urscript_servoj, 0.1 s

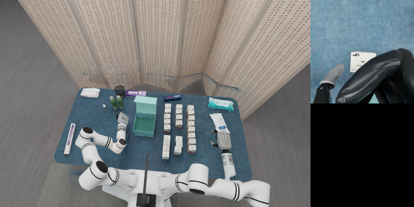R joints -12 -62 21 -97 79 -73 184, 304 -400 250, 37 59 -72, 89 -1 45, 51, tips -22 92 128, -32 139 135, -30 88 80, -45 93 66, -61 88 57. L joints -49 -92 -20 -107 11 86 105, 411 261 117, 0 35 -94, 99 -14 -5, 65, tips -3 79 137, 11 138 145, 18 90 83, 33 90 74, 51 91 69. Camera -86 -44 1317, 50 4 -86, 7 -100 0
servoj([-0.2099, -1.0763, 0.3694, -1.7002, 1.3797, -1.2722, 3.2162]) # right
rq_move(129) # right
set_thumb([-0.022, 0.092, 0.128]) # right
set_index([-0.032, 0.139, 0.135]) # right
set_middle([-0.030, 0.088, 0.080]) # right
set_ring([-0.045, 0.093, 0.066]) # right
set_little([-0.061, 0.088, 0.057]) # right
servoj([-0.8536, -1.5987, -0.3430, -1.8625, 0.1889, 1.5031, 1.8362]) # left
rq_move(98) # left
set_thumb([-0.003, 0.079, 0.137]) # left
set_index([0.011, 0.138, 0.145]) # left
set_middle([0.018, 0.090, 0.083]) # left
set_ring([0.033, 0.090, 0.074]) # left
set_little([0.051, 0.091, 0.069]) # left

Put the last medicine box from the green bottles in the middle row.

servoj([-0.2097, -1.0171, 0.3689, -1.6551, 1.3662, -1.2920, 3.3073]) # right
rq_move(110) # right
set_thumb([-0.022, 0.093, 0.127]) # right
set_index([-0.032, 0.138, 0.135]) # right
rq_move(79) # left
set_thumb([-0.003, 0.080, 0.136]) # left
